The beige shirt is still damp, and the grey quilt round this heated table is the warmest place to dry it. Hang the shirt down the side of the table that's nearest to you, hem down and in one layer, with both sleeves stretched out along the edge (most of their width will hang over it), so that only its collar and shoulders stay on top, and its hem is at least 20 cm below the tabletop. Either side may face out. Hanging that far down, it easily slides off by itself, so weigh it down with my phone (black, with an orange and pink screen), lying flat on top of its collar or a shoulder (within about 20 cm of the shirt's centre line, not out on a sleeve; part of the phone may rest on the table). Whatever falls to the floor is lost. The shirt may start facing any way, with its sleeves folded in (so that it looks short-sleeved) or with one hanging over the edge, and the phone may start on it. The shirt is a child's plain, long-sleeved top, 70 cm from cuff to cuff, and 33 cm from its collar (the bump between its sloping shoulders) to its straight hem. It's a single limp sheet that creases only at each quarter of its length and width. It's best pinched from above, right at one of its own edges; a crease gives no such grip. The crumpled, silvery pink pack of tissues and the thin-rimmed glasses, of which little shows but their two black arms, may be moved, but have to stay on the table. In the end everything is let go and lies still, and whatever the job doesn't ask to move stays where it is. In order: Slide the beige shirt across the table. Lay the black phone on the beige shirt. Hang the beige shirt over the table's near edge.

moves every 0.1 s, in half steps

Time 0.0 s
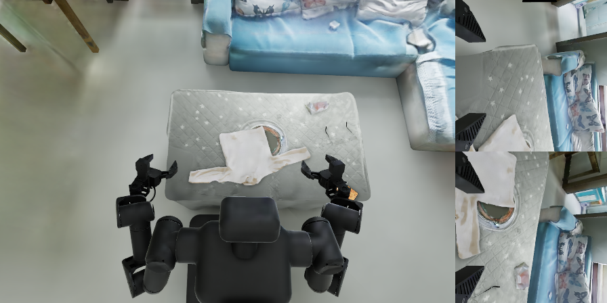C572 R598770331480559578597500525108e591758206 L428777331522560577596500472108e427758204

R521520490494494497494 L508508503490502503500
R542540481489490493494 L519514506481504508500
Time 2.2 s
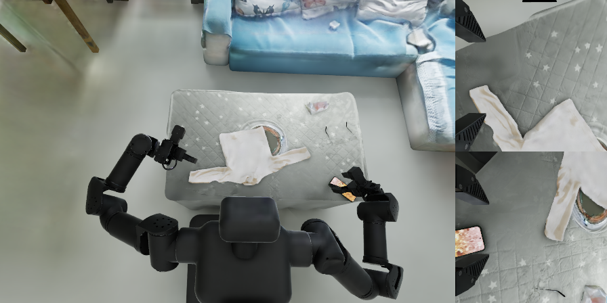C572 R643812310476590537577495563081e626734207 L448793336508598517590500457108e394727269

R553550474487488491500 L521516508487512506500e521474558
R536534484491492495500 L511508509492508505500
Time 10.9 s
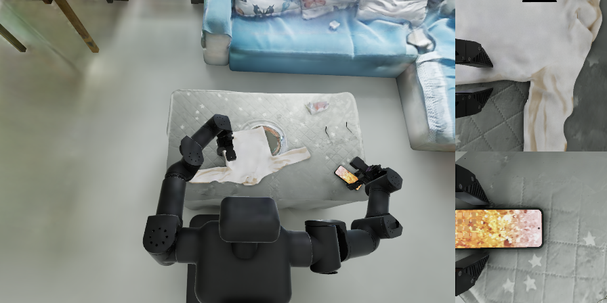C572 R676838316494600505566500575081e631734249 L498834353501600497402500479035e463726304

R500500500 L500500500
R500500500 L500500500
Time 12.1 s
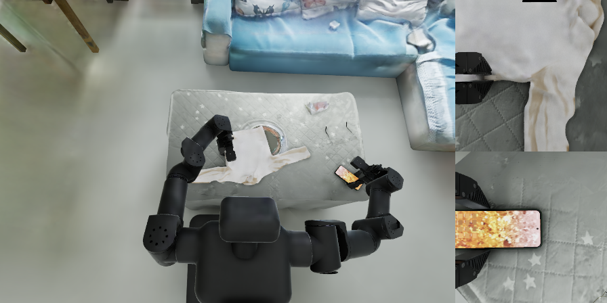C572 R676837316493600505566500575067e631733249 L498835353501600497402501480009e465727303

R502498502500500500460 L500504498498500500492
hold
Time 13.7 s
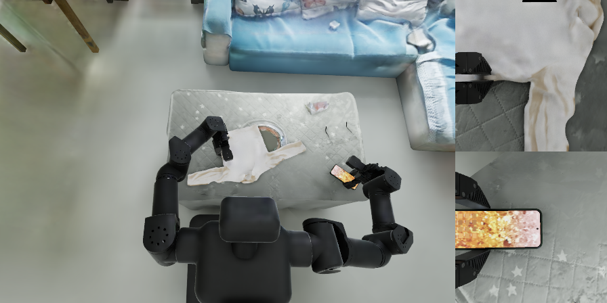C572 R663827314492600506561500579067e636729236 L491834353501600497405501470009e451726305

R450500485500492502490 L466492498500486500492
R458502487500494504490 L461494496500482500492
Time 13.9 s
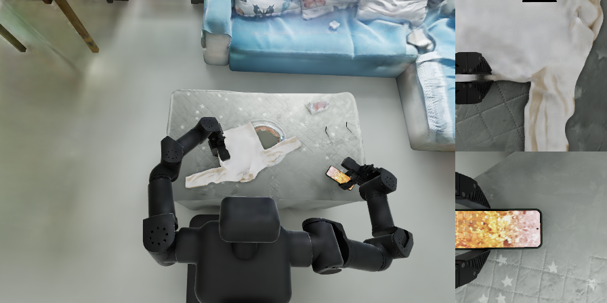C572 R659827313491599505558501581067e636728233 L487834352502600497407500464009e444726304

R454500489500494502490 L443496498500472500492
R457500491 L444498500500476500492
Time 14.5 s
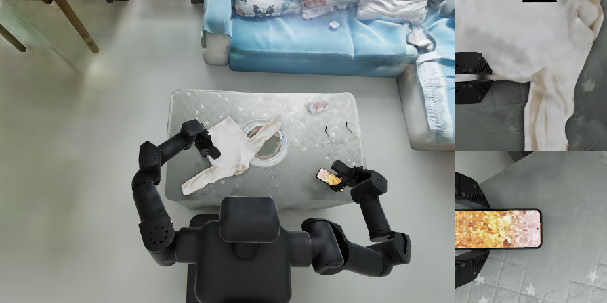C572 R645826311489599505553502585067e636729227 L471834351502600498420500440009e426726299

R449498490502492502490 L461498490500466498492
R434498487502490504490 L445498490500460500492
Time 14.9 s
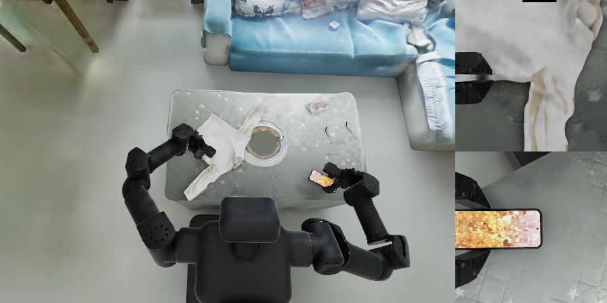C572 R634825309488599505547501588067e635729224 L461834349503600499440501420009e416727293

R434500487500490502490 L470498487500464500492
R432500485500490504490 L480498486500462500492
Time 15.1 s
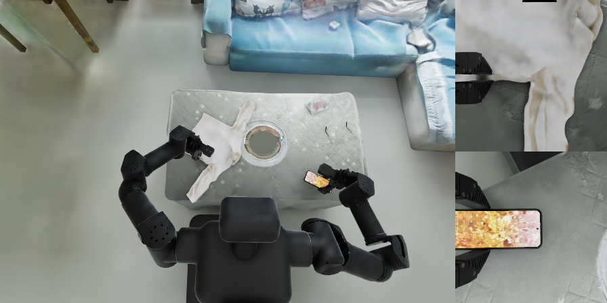C572 R627825308487599505544501590067e634729223 L458834347503600499451500413009e413727291

R434498485500490504490 L489498487500462500492
R432498485500490504490 L501498488500464500492
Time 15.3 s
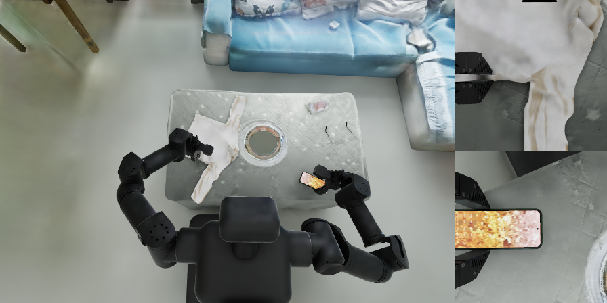C572 R621825307485599505540502591067e634730222 L457834346502600499464500407009e411728289

R432500485500492504490 L505498487500462500492
R434500485500492502490 L512498485502462500492e494520481
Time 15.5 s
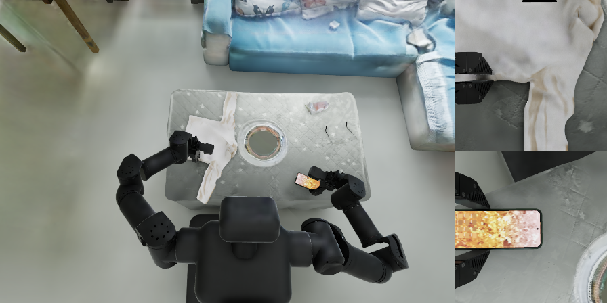C572 R614824306484599504538502593067e634730221 L457834345502600500477500403009e410729287

R434500485500490502490 L518496482502464498492e496524480
R432498487502490504490 L526498477500464498492
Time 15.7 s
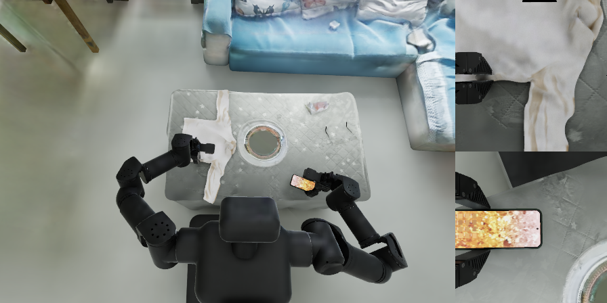C572 R608824304484599504534502594067e633731221 L459834343502600500491500400009e410732286

R432498489502490504490 L526498477500462498492
R432500487500490504490 L534496476500462498492
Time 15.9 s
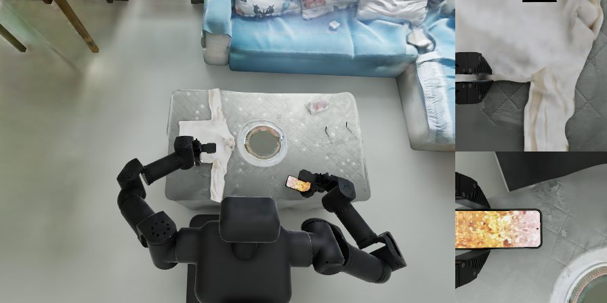C572 R601824303483598504531502595067e633731221 L461834340502600501505500400009e411734285

R430500488500490504490 L537498474500464500492
R433500491502490504490 L541498473500464498492
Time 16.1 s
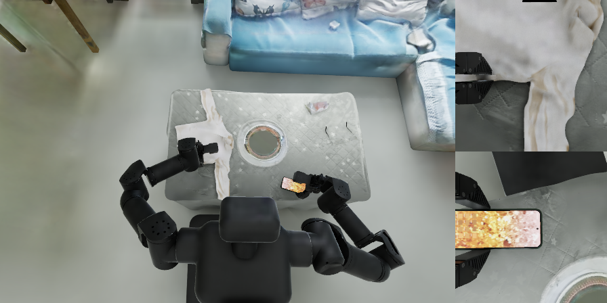C572 R595824302482598503527502596067e632732222 L465834338502600501519501402009e413737284

R431502492502490504490 L543498471500462498492
R430504490500492504490 L541498469500462498492
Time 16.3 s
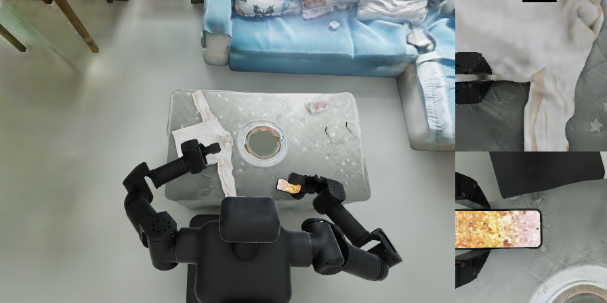C572 R589825301481598503524502597067e631734223 L468834335501600502532501405009e416741282

R430504490500492504490 L547496467500464498492
R430504490502490504490 L546498465500462498492
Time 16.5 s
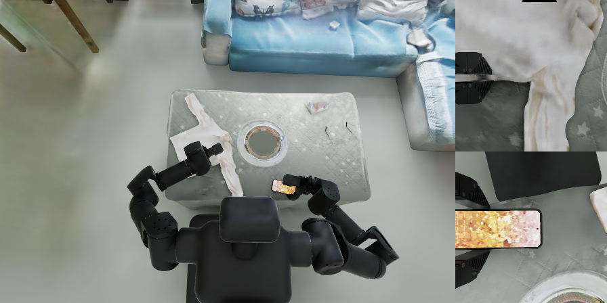C572 R582825300480598503521501598067e630736224 L472834331501600502545501410009e419745280

R428504488502490504490 L548492464500462496492
R455502493500494502490 L526496479498476500492
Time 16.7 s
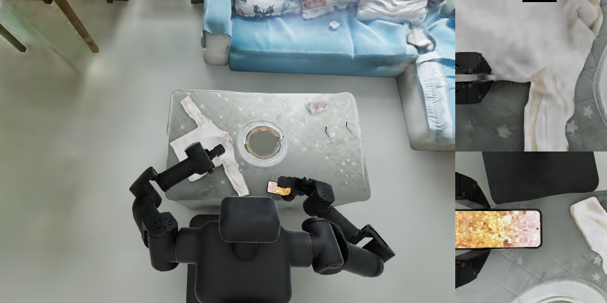C572 R576826299479598503518501598067e629738225 L476835329503600503552501414009e421746280

R455500495500494502490 L535492472498468502492e512480531
R447502494502492502490 L550490460498458502492e525508507
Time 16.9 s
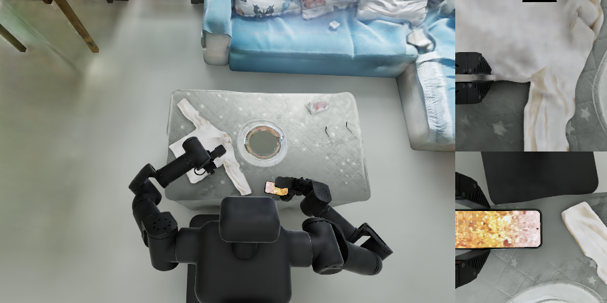C572 R573826299480598503516500599067e628739226 L478835328502600503557502418009e421745282

R430504488501490506490 L569488450498452500492
R434504489500492504490 L582490440498448498492e546556463
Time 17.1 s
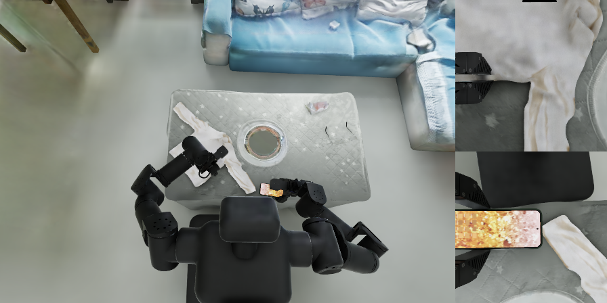C572 R566827297478598502512501599067e626741228 L482834325501600504565503424009e424747282

R455500495500494504490 L570490444496456498492e534544466
R455500493500494504490 L570492442494456501492e526540465
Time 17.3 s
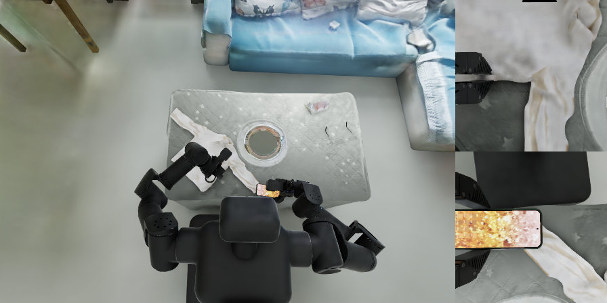C572 R562827297478597502510500599067e625743229 L489834320502600504574501433009e426751279

R453502493500494502490 L566496446496456502492e521534468
R451502491500494504490 L557500453496466500492
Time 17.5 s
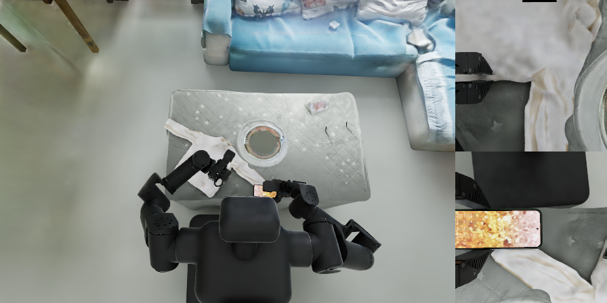C572 R558827296477597501508501600067e623745230 L495833315501600503583501445009e428754276

R455502493500494504490 L551504456498478500492
R459502495500494502490 L549500468500480500492
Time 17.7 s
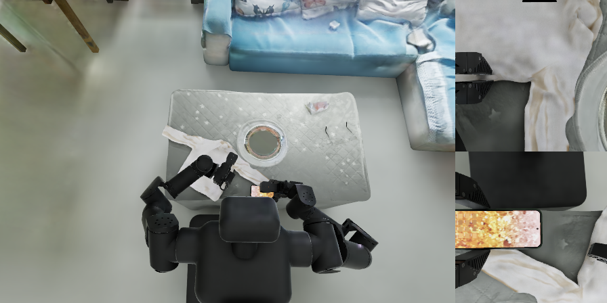C572 R554827295476597501506500600067e622746231 L500834312500600503588502452009e430756273

R461502494 L547500467500484498492e507508489
R467500496500496502490 L535500474500486498492e500500500
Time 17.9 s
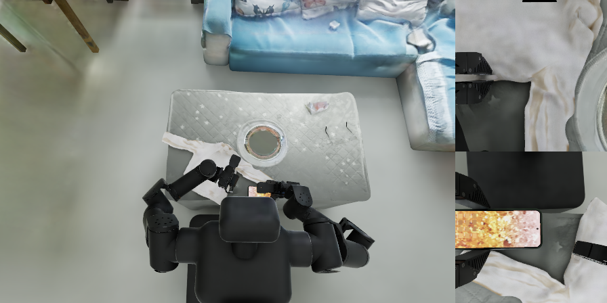C572 R551828295476597501504500600067e620748232 L505834309500600503591501458009e431757272

R479500496 L519498486500494500492
R480500498 L515498490500496500492
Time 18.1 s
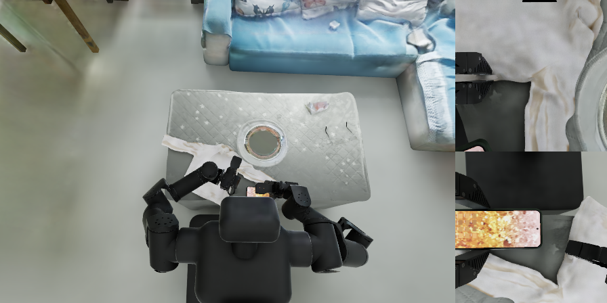C572 R549828294476597500503500600067e620749232 L506834307500600503592501460009e431758271

R478500498500498502490 L517498492500494500492
R473500495 L519498490500494500492e499494510
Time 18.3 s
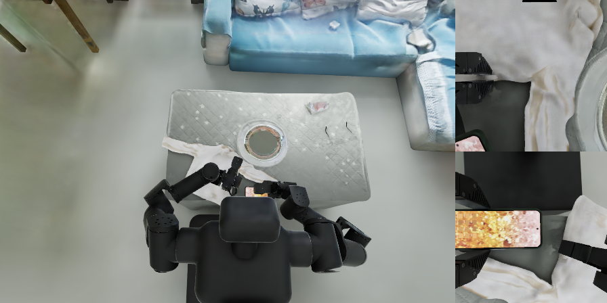C572 R547828294476597500503500600067e619749233 L508834306500600502593501462009e432758271

R479502496500498502490 L515498490e494488515
R479500496 L509498495502498500492
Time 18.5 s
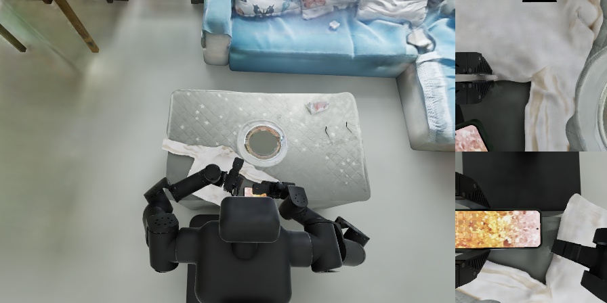C572 R546828294475597500502500600067e618750233 L509834305500600503593501463009e431757272

R482500498500498502490 L512498497500496498492
R482500498 L511500495500496500492
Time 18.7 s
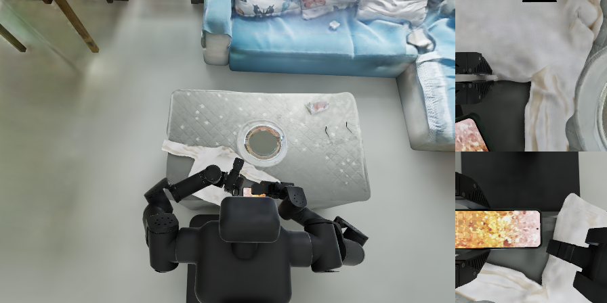C572 R544828294475597500501500600067e617751233 L510834305500600503594501465009e431757272

R484500498500498502490 L511498495500496500492e498490514
R488500497 L508498497e494488517
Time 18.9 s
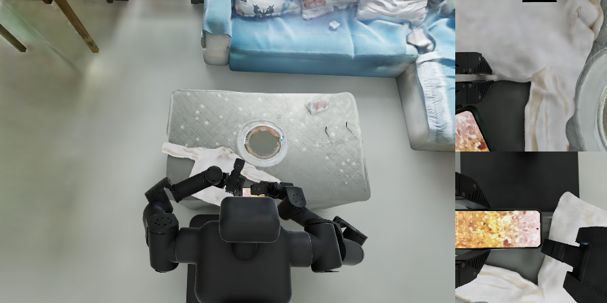C572 R544828293475597500501500600067e617751233 L511834304500600502594501466009e432757273

R492498499
R494498501
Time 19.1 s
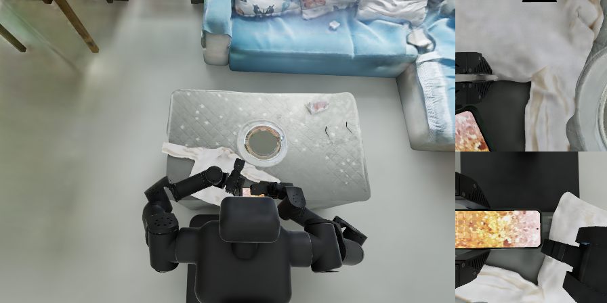C572 R544828293475597500501500600067e617751233 L511834304499600502594501466009e431756274

R494498501
R494498499
R494498499
R494498499
R494498499
R496500498
R496500498
R516496500 L502498500500500500527
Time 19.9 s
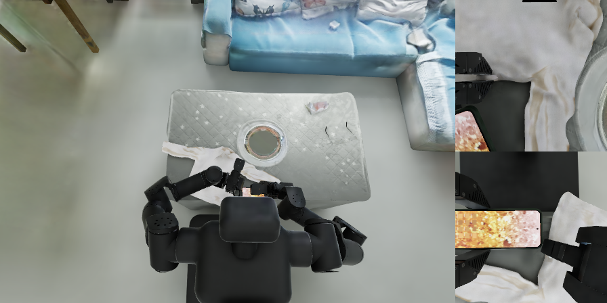C572 R544828294474597500501500600067e617751233 L511834304500600502594501466011e431756274

R536492500 L502494500500500500527
R535492506502500496490 L495468511502502498522
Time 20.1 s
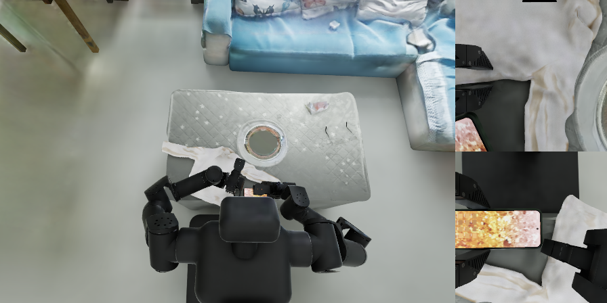C572 R547828293474597500500501600067e619749233 L511832304500600502594500466029e431755275

R522494516501500494490 L488444521502506498509e476466535
R510496513 L485452528e477460543
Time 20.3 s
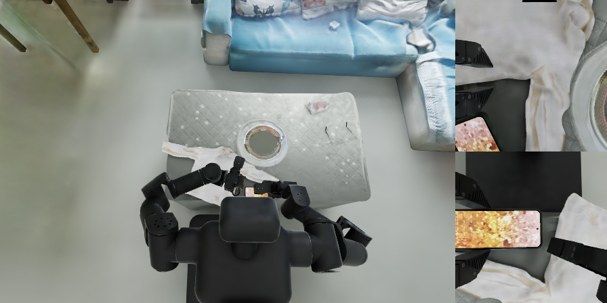C572 R548827294475597500500500600067e619749233 L511826306502600502593499464034e428752278

R512496515501500494490 L478476541506516499500
R512498517501502492490 L474492539506532495500
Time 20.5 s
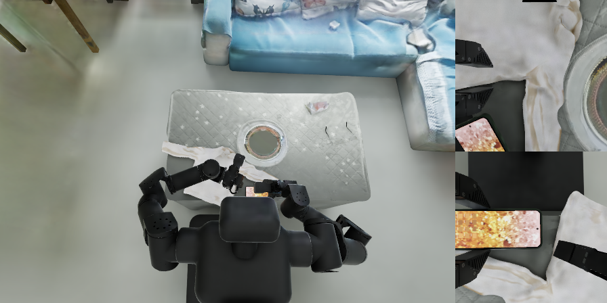C572 R549826296477597500500500600067e619749235 L510824309505600503590497456034e427749282

R506498521 L462498559508534495500
R502498522 L461500565508534495500
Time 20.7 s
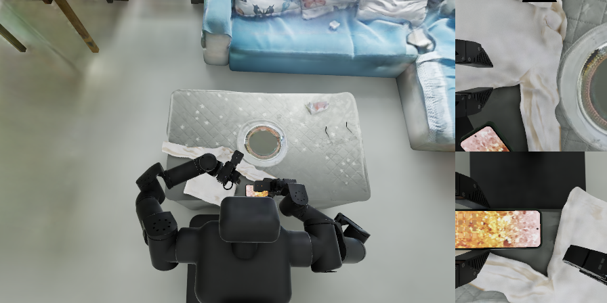C572 R549826298478598500500500600067e618750237 L507824314509600505583495444034e425745285

R503498524499500494490 L459500569508534495500e490456535
R501500526499500492490 L460498571508534495500
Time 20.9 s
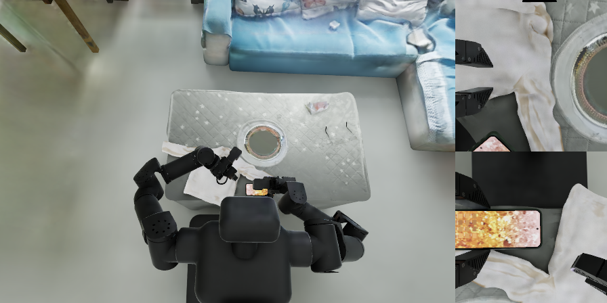C572 R549826300481598499500501600067e617750239 L504824320513599506574494433034e424741288

R497500528501500492490 L457498569508534497500
R499500526501500492490 L459498567508532495500
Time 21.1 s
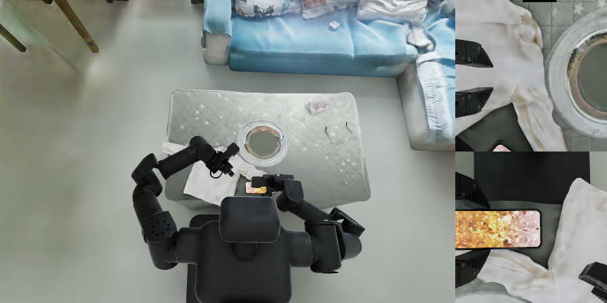C572 R548826302483599499500501600067e615751242 L501824327516599506565494424034e423736291

R497500525501500494490 L459500567507534493500
R497500525501502494490 L459502563506534495500
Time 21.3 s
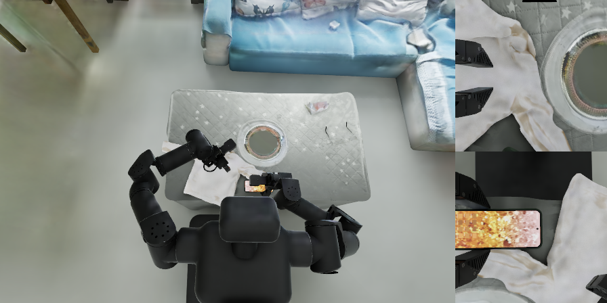C572 R548826304485599500500500600067e614752245 L498824334520598506555494416034e421732293

R497500525501502494490 L463504561506536495500
R495500525501500494490 L459508563508534495500
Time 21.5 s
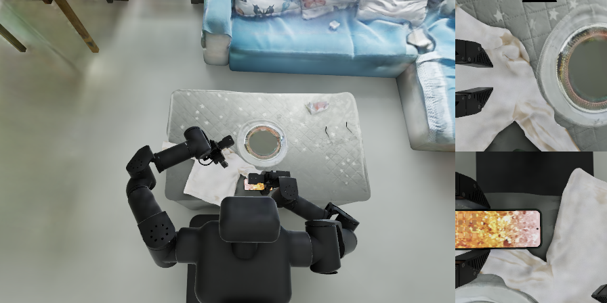C572 R547826306487599500500500600067e612753247 L496824340524597505542494410034e420727296

R497500527 L453514564508534495500
R497500527499500494490 L455516563508534495500
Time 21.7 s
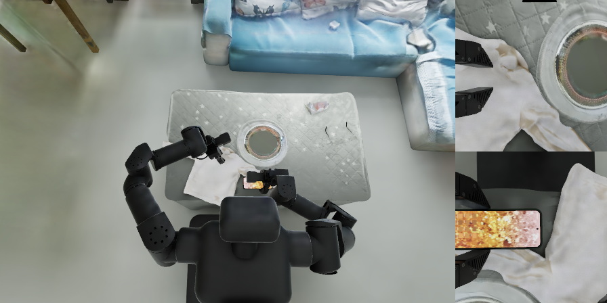C572 R546826309489599500500500600067e610754250 L492825346528596503529495405034e419723297

R499500524499502494490 L456518559508530497500
R496500521 L461516551506524497500
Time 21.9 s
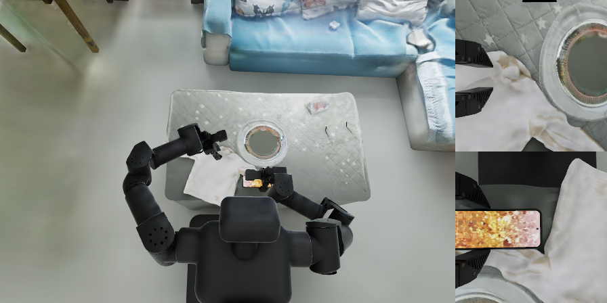C572 R545826311490599500500501600067e609754252 L489826351530595502518496402034e420722298

R500500516502500496490 L470514542504518498500
R501500510e502492522 L479508529502508500500
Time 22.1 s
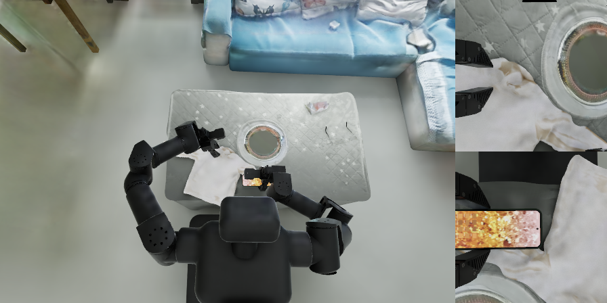C572 R545826312491600500500500600067e608754254 L487827354531595501513497401034e421722298

R501500510e502490522 L482508522502508500500
R505498511 L487506524504510500500
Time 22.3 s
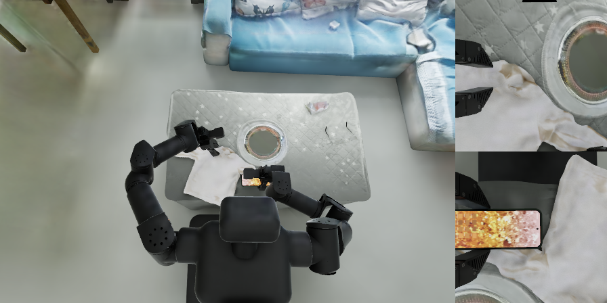C572 R544826312491600500499500600067e608753256 L486828356532595500509497400034e422722299

R507500511 L483508524504508500500
R505502508500502496490 L486506520502508500500
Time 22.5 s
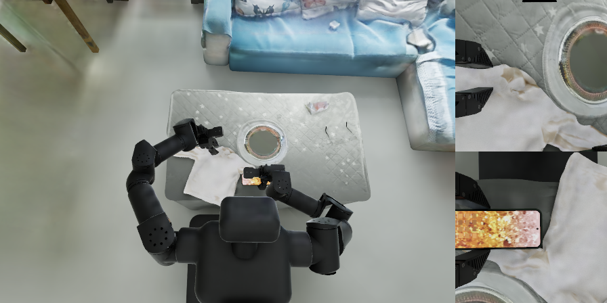C572 R545826313492600500500500600067e608753256 L485828358533594500505498400034e423722299

R505502508 L486506518502506500500
R501500508 L488506515502506500500e506512497
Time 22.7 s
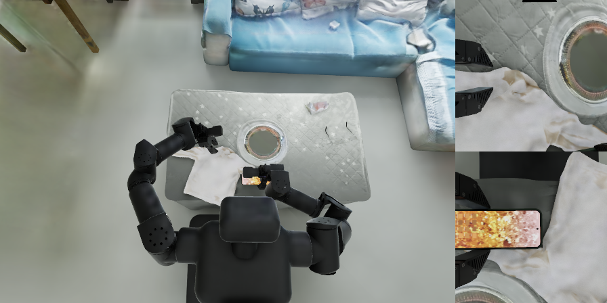C572 R544826314492600500500500600067e607753257 L484828359533594499502499400034e424723300

R503500508 L487508513502506500500
R503500506e504492518 L492506515502504498500
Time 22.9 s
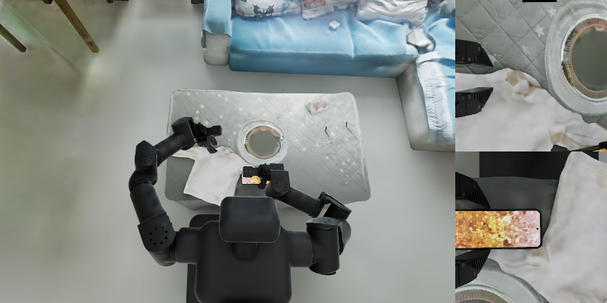C572 R544826314492600499500501600067e607753258 L484829360534594499499499400034e425724299

R504500504e506490517 L491504513
R509498505 L493502509
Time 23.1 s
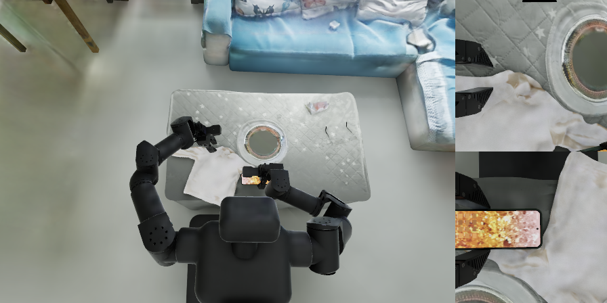C572 R544826314492600499500501600067e608752259 L483829361534594499499499400034e425724300

R507498505 L496502504
R506500503
